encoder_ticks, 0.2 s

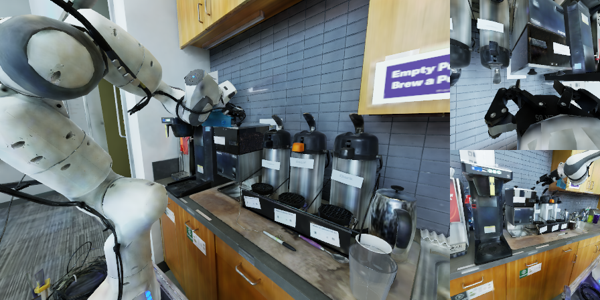R joints 24 -38 -16 -149 14 179 -22, 544 45 469, 89 24 -38, -24 97 5, 87. Camera -146 -493 474, 74 64 -18, 65 -76 -3
2319,1617,1861,349,2207,4086,1795,87

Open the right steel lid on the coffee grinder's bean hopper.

2397,1710,1797,400,2218,4136,1777,87
